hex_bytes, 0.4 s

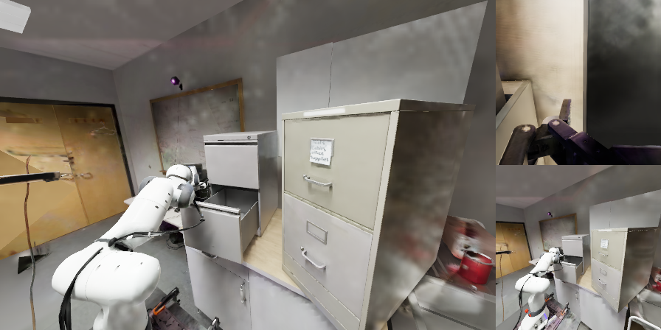R -411 602 1141, 3 100 8, -90 -1 44, 88. Camera 730, -1 23 97, 100 5 0

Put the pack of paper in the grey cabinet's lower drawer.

7FE8067DE8048038089FB
